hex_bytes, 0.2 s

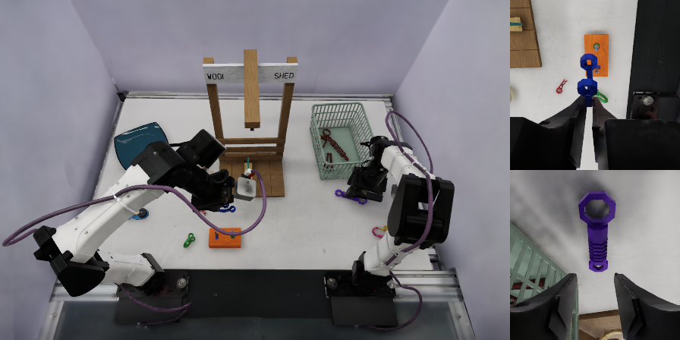R 330 900 462, 0 100 0, -33 0 -94, 39. L -89 708 311, 47 88 0, 1 0 -100, 6. Camera 956, 1 86 51, 100 -1 0

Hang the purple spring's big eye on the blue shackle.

8058128937F37FE804812800800800800800800FFF
